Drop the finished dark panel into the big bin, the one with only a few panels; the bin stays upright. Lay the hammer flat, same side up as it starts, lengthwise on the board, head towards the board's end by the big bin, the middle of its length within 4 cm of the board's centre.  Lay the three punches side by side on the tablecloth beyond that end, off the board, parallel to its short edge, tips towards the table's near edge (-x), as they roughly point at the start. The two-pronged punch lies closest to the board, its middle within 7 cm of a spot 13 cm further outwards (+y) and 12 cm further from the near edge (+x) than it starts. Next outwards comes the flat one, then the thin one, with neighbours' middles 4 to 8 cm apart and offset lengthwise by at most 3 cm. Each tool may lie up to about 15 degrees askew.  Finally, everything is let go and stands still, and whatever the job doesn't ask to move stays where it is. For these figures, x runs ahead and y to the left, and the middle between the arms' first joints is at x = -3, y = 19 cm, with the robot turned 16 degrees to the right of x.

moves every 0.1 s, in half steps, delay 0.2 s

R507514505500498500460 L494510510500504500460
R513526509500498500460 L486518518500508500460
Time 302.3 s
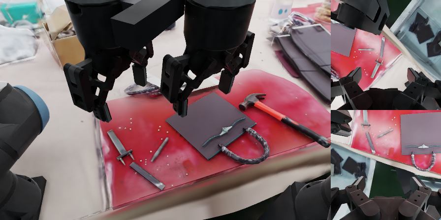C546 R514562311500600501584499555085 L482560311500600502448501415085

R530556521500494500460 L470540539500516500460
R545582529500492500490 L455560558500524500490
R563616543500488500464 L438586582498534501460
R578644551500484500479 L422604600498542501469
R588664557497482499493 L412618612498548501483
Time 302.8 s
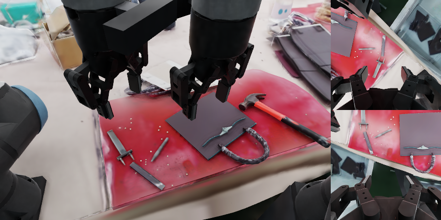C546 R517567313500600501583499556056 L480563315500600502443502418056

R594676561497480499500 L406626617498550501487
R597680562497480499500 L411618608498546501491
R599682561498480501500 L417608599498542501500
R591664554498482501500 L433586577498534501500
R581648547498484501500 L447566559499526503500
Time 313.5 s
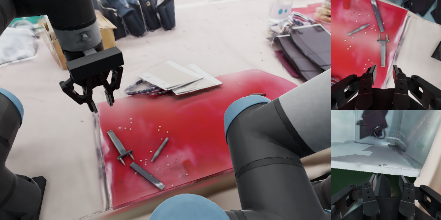C546 R504622261500600500458500591045 L461589340500600500417500445032

R615448684500560500500
R617452683500560500500
R619456684500560500500
R623460683500560500500
R625466684500560500500
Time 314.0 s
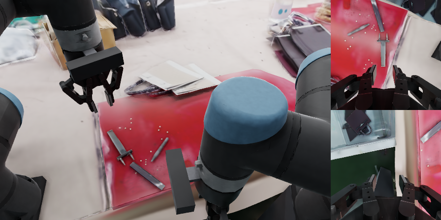C546 R521613290500600500488500599045 L461589340500600500417500445032

R629472682500560500500
R633478680500560500500
R634484679500560500500
R638490677500560500500
R640496676500560500500
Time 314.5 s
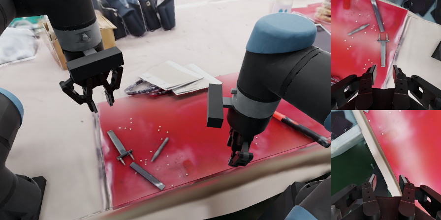C546 R539608318500600500520500598045 L461589340500600500417500445032

R644502677500560500500
R646508676500560500500
R647516673500560500500
R648522670500558500500
R636522654500554500500
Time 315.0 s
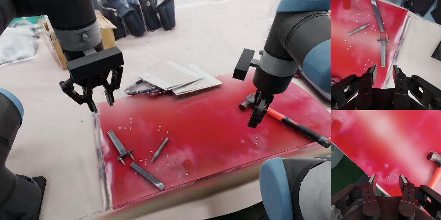C546 R560608345500600500549500587045 L461589340500600500417500445032

R624522640500548500500
R598518610500538500500
R575516586500530500500
R550510556500518500500
R530506534500512500500
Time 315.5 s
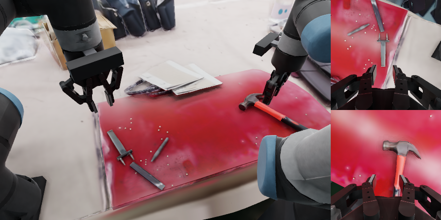C546 R579611366500600500570500571045 L461589340500600500417500445032

R517504521
R508502512
R504500509
R504500507
R503500505
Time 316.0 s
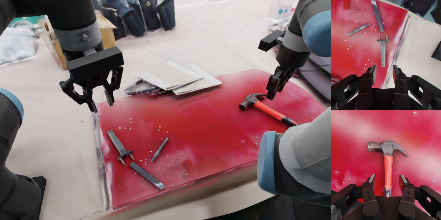C546 R584612371500600500575500566045 L461589340500600500417500445032

hold
hold
hold
hold
hold
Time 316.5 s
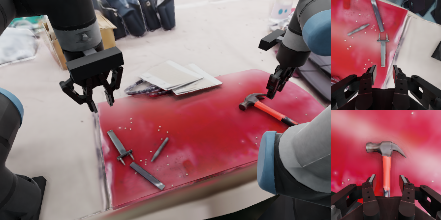C546 R584612372500600500575500566045 L461589340500600500417500445032

R499512498
R499526498500498500500
R498554496
R498578496498494501500
R497592495
R497600495
R497586495
R497570495
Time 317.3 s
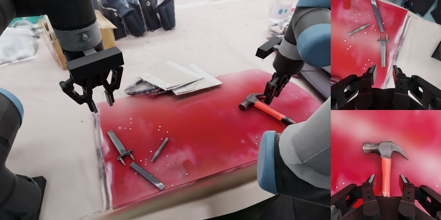C546 R584620373500600500574500567045 L461589340500600500417500445032

R497548495
R497530495
R497518495
R497510495
R497506495
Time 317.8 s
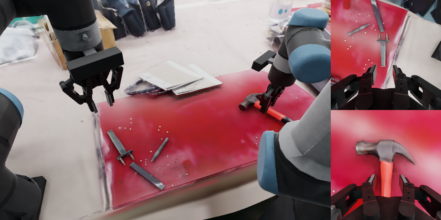C546 R584629373500600500574500568045 L461589340500600500417500445032

R498504496
hold
hold
hold
hold
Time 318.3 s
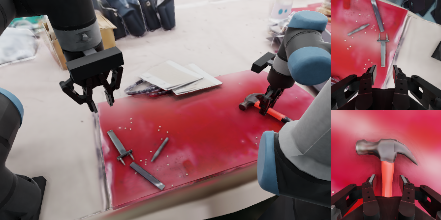C546 R584630372500600500573501568045 L461589340500600500417500445032

hold
R500498500502500499460
R500498500502500499460
R500498500502500499460
hold
R500498500500500500463
R500498500500500500477
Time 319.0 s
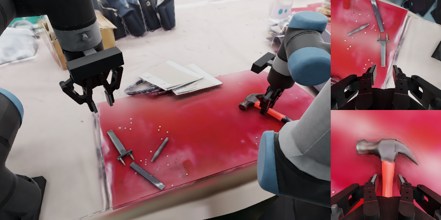C546 R584630372500600500573500568030 L461589340500600500417500445032

R500498500500500500479
R500498500500500500479
R501484502500500500479
R501468502
R477444498500490500490
R455424495500478500490
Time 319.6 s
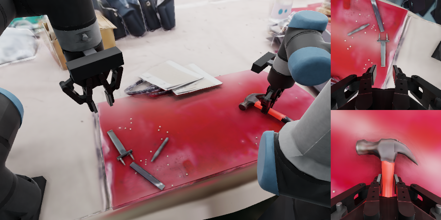C546 R584630372500600500573500568021 L461589340500600500417500445032

R405432488500452500490
R363446480500428500490
R328464475500408500490
R305478471500396500490
R291486469502390499490
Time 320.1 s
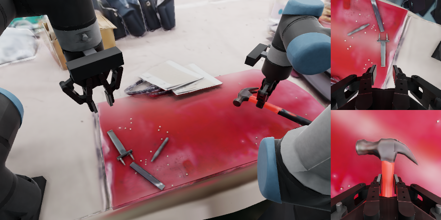C546 R574621370500600500561500579021 L461589340500600500417500445032

R286492467502388499490
R290504467500390500490
R295514469500394500490
R338542475500416500490
R379566481500438500490
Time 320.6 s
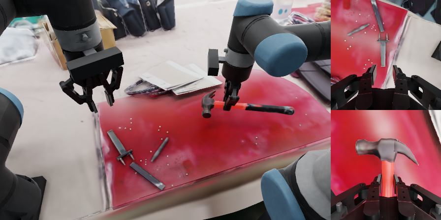C546 R544619366500600500509500600021 L461589340500600500417500445032

R423570489500460500490
R457566494500478500490
R477546498500488500490
R488530499
R495518498
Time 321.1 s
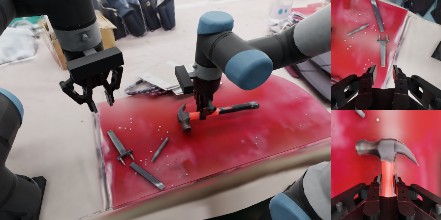C546 R527627363500600500478500598021 L461589340500600500417500445032

R497510499
R499508498
R499504498
hold
hold
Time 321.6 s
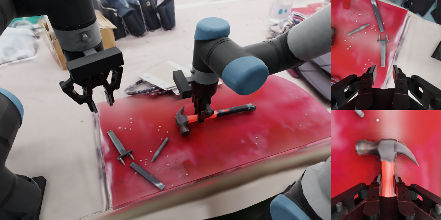C546 R526629363500600500477500597021 L461589340500600500417500445032

hold
hold
R500498500500500500524
R500498500500500500524
R500498500500500500524
R500498500500500500524
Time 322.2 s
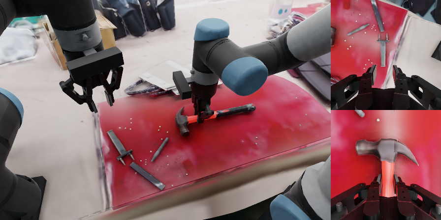C546 R526630363500600500476500597021 L461589340500600500417500445032

R501498502500500500523
R499498503500500500509
hold
hold
hold
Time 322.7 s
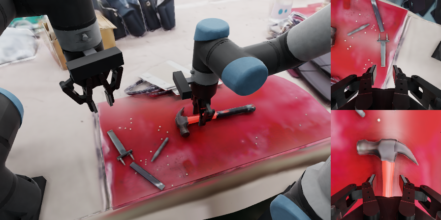C546 R526630363500600500476500597045 L461589340500600500417500445032

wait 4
R502486499 L500512500
R502474499 L501524502
R504442500 L503552501
R509416500 L505576502
R535388503 L505604502
R560366504 L508626503
R592364506 L506628504
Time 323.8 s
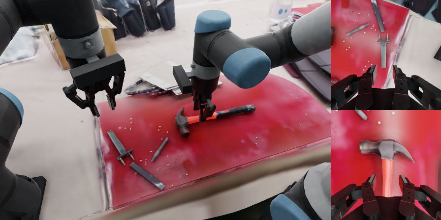C546 R526624363500600499476501597045 L461594340500600500417500445032

R615368508 L506624504
R617384507 L504602503
R613400507 L501580502
R592424506 L498552501
R572442505 L498532501
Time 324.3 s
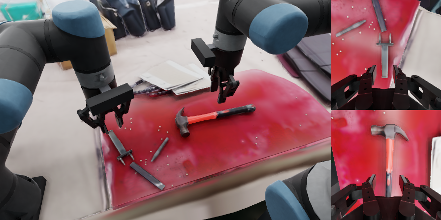C546 R539605364500600499476501597045 L463612340500600500417500445032

R548464503 L498518501
R530478501 L498510501
R516488501 L498506501
R509494500 L498504501
R504498500
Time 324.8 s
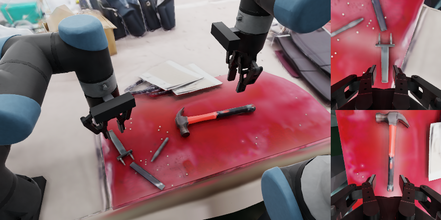C546 R549596365500600499476501597045 L463617340500600500417500445032

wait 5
L500514500
L500528500
L500554500
L500576500
L500576500
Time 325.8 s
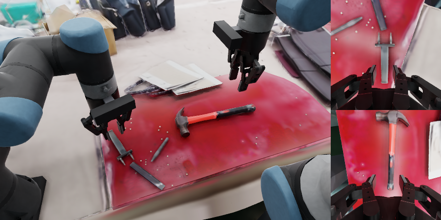C546 R549596365500600500476500597045 L463619341500600500417500445032

L500568500
L498548501
L498530501
L500516500
L500508500
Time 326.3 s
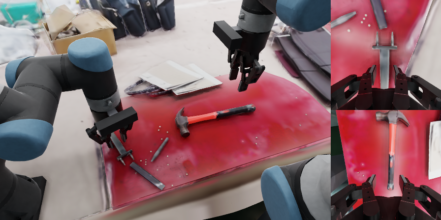C546 R550596365500600500476500597045 L463629341500600500417500445032

hold
hold
hold
hold
hold
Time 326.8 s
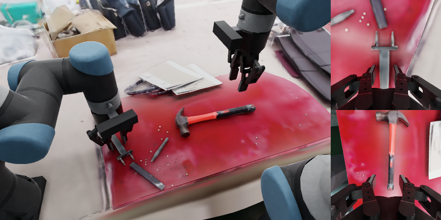C546 R550596365500600500476500597045 L463630341500600500417500445032

L500498500500500500468
L500496500500500500468
L500496500500500500468
L500496500
L502496499500500500476
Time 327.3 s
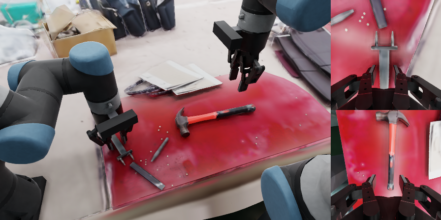C546 R549596365500600500476500597045 L462630341500600500417500445028

L503498501499500498482
L503498501501500497482
L503498501501500497482
hold
hold
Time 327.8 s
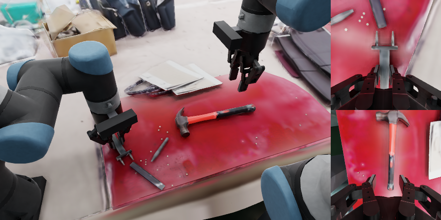C546 R549596365500600500476500597045 L462630341500600500417500445018

hold
L497486499
L497472499
L478450511499504503490
L460432524499508503490
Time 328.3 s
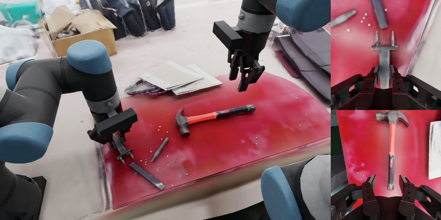C546 R549596365500600500476500597045 L463629341501600500417501445018

L419444553501518502490
L384464577500526500490
L353486596500532500490
L334504606500536500490
L329522606500538500490
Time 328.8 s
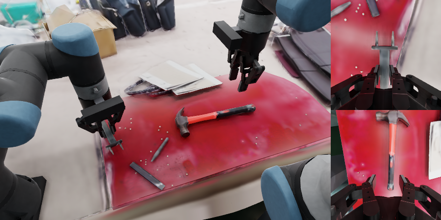C546 R549596365500600500476500597045 L454622346500600500413500450018

L330538603498536501490
L365560579498528501490
L398580556498522501490
L436578533498514501490
L463570516498508501490
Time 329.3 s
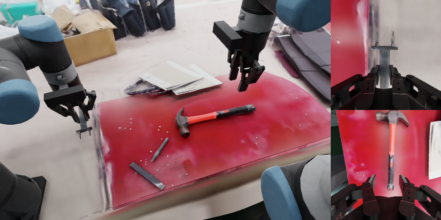C546 R549596365500600500476500597045 L431626362501600500406501467018

L480548505
L489530501
L495518498
L496510497
L496506497
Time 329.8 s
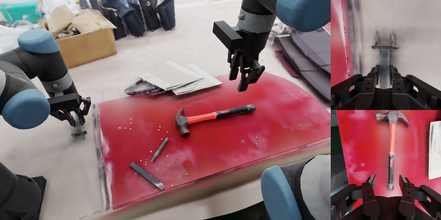C546 R549596365500600500476500597045 L425634365500600500404501471018

L496504497
L497502499
hold
hold
hold
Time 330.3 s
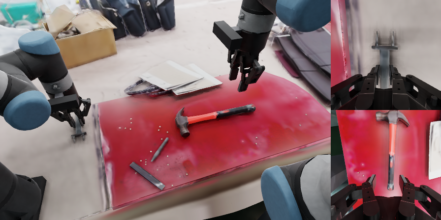C546 R549596365500600500476500597045 L425635365500600500404500471018

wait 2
L503498501502500499514
L503498501502500499510
L503498501502500499510
L503498501502500499510
L500500500500500500509
hold
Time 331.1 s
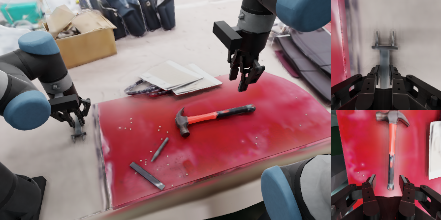C546 R549596365500600500476500597045 L425635365500600500404500471024

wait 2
L499486498
L499470498
L507438492500498500500
L518412487500496500500
L555410458500484500500
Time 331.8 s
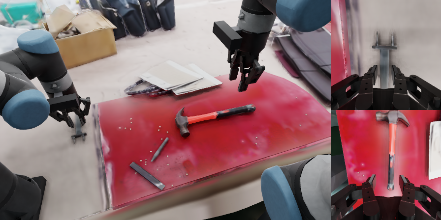C546 R549596365500600500476500597045 L425634365500600500404500471028

L590418429500474500500
L622438403500464500500
L644458385500458500500
L656470372502456499500
L662478367502454499500
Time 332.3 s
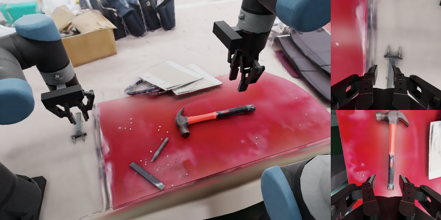C546 R549596365500600500476500597045 L434623357500600499407500462028

L665482364502452499500
L667484363500452500500
L665484364500452500500
L663486364500454500500
L649486376500458500500
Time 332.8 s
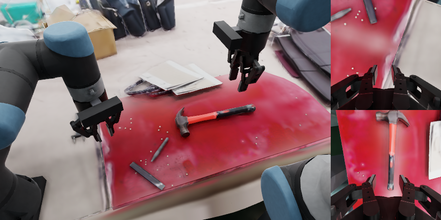C546 R549596365500600500476500597045 L458619338500600500419500441028

L632488388500462500500
L604490411500472500500
L580492432500478500500
L554494456499486498500
L533496473499492498500
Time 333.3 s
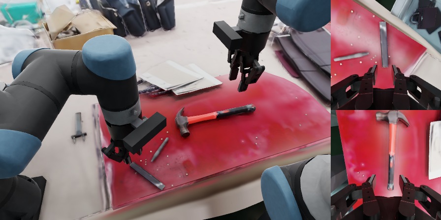C546 R549596365500600500476500597045 L479618321500600500433500425028

L522498485
L512498492
L509498496
L507498496
L505498497
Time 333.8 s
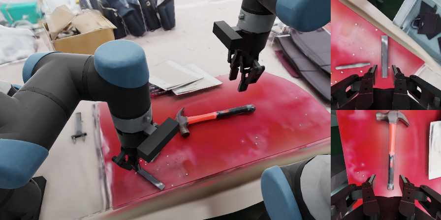C546 R549596365500600500476500597045 L483617317500600500437500422028

L504498498
hold
hold
hold
hold
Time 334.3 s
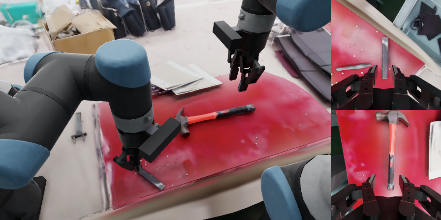C546 R549596365500600500476500597045 L484617316500600500437500422028

L498516501
L500530500
L500556500
L500578500
L497578499
L496572500
L494552501
L494534501
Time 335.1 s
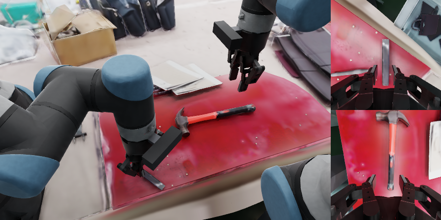C546 R549596365500600500476500597045 L485625316501600500437500422028

L494520501
L494512501
L494506501
L496502502
hold
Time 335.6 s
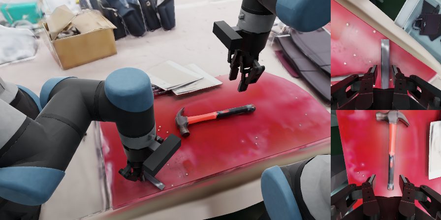C546 R549596365500600500476500597045 L485630316501600500437500422028

hold
hold
hold
hold
hold
hold
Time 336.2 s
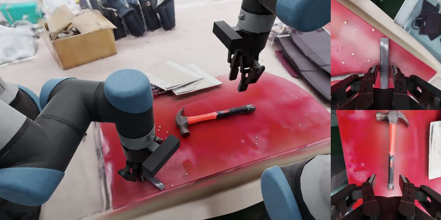C546 R549596365500600500476500597045 L484630316500600500437500422028

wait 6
L500500500
L500498500
hold
hold
hold
hold
hold
L499500498501498502472
L501500497501498502472
L501500497500498500472
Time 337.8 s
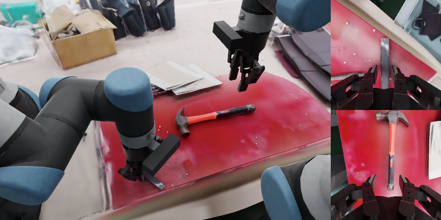C546 R549596365500600500476500597045 L484630316500600500437500422028

hold
L501500497500500500480
L500500500500500500484
L500500500500500500484
L500484500500500500484
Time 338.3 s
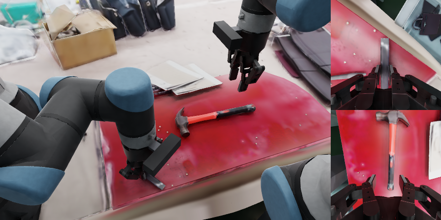C546 R549596365500600500476500597045 L484630316500600500438500422016

L500468500
L479446512500506500490
L459428525500510500490
L416440552500520500490
L379458575500528500490
L346480595500536500490
L326496608500540500490
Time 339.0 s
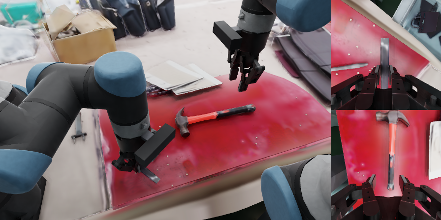C546 R549596365500600500476500597045 L480622319500600500435500424016

L313506614500542500490
L309512614501544502490
L304514614501544502490
L304516614501544502490
L304516614499544503490
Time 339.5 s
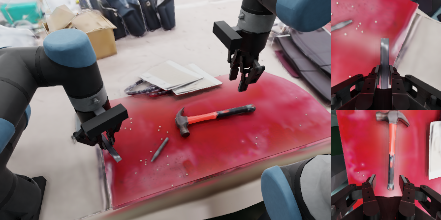C546 R549596365500600500476500597045 L456620335501600500420501440016

L303516612498544501490
L309524607498542501490
L314532602498540501490
L354556578500532500490
L390576556500524500490
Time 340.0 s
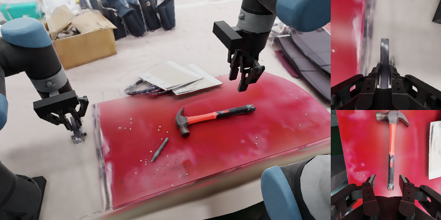C546 R549596365500600500476500597045 L427622353500600500409500459016

L429576533500514500490
L457570517498508501490
L476550505
L487534500
L492520497
